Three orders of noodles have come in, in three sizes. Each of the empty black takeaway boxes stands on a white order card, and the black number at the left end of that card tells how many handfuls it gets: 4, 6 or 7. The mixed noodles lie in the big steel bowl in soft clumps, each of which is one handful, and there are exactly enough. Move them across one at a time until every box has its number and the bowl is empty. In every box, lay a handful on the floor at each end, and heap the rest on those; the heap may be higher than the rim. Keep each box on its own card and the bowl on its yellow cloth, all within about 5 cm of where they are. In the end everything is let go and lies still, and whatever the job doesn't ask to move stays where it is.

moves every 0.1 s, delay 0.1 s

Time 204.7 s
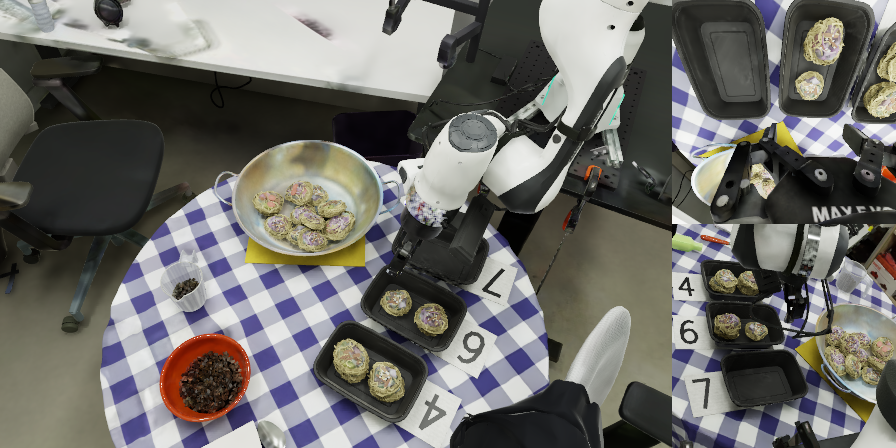C553 R525704386480598503455493411088e599554421

R464505529500493504500
R471506523500494503500
R470508524500495503500
R468509525500494503500
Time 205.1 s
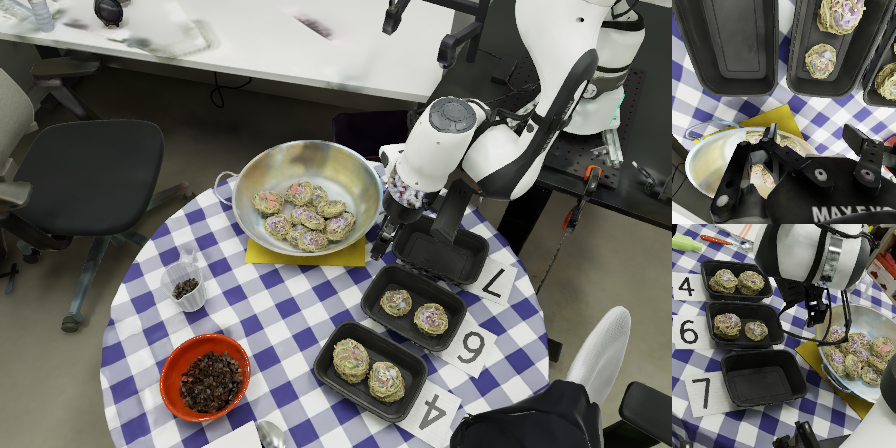C553 R518704393477597502458492410088e594554424

R464510528499494504500
R469510524500495503500
R467511526500495503500
R466511526500494504500
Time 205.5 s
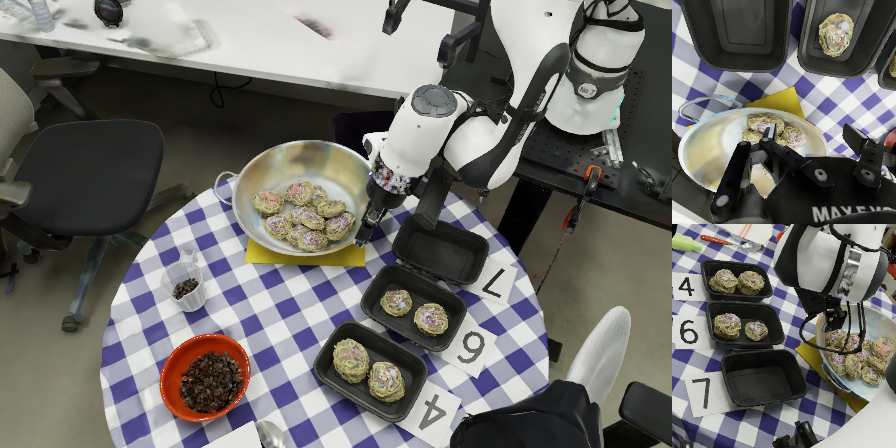C553 R510705401474597500462490408088e588555428

R462511528500493504500
R467511522500495503500
R464512524500495503500
R461512524500494504500
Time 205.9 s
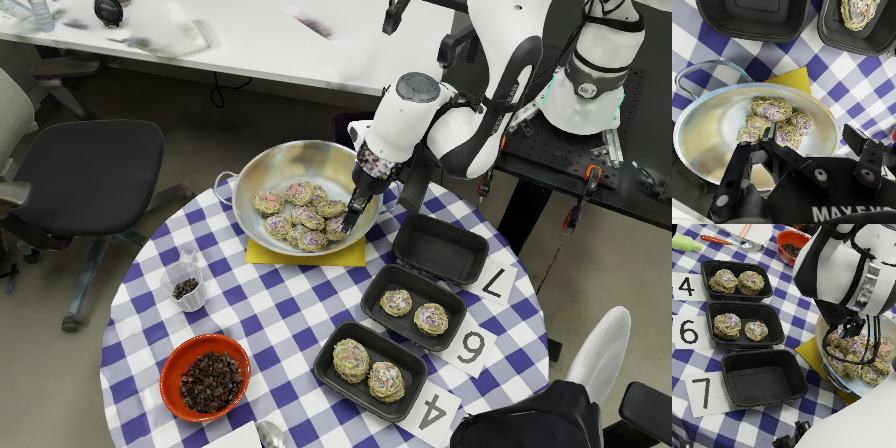C553 R502705410471596499466489407088e582556432

R458513527500494505500
R464513522500495504500
R463513524500495504500
R461513524500494504500
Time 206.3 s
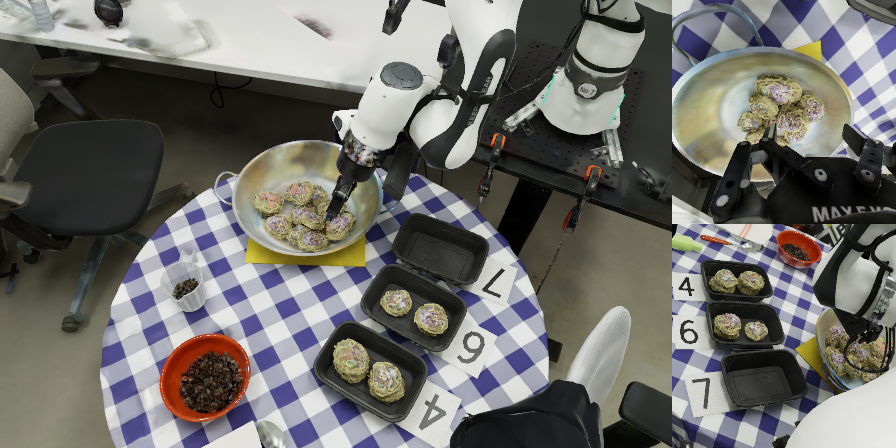C553 R494706418468595497470487406088e576558438

R457514528500494504500
R463513523500495503500
R462514525500495503500
R461514526500494504500
